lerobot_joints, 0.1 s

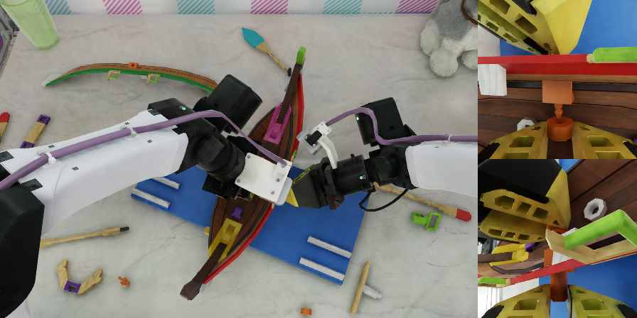R joints 17 107 51 -12 -62 -13, 283 -64 67, -10 89 -44, 64 -28 -71, 11. L joints -40 110 76 -36 15 73, 303 -2 68, 8 -41 -91, -89 38 -25, 16. Camera 12 2 714, 46 3 -89, 1 -100 -2
{"right_j1.pos": 17.4, "right_j2.pos": 107.5, "right_j3.pos": 51.0, "right_j4.pos": -11.8, "right_j5.pos": -62.0, "right_j6.pos": -12.9, "right_grip.pos": 12, "left_j1.pos": -40.1, "left_j2.pos": 109.9, "left_j3.pos": 75.9, "left_j4.pos": -35.6, "left_j5.pos": 15.1, "left_j6.pos": 73.1, "left_grip.pos": 18}

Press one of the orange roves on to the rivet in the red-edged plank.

{"right_j1.pos": 17.4, "right_j2.pos": 107.5, "right_j3.pos": 51.0, "right_j4.pos": -11.8, "right_j5.pos": -62.0, "right_j6.pos": -12.9, "right_grip.pos": 0, "left_j1.pos": -41.0, "left_j2.pos": 110.3, "left_j3.pos": 76.6, "left_j4.pos": -35.6, "left_j5.pos": 14.8, "left_j6.pos": 72.3, "left_grip.pos": 0}
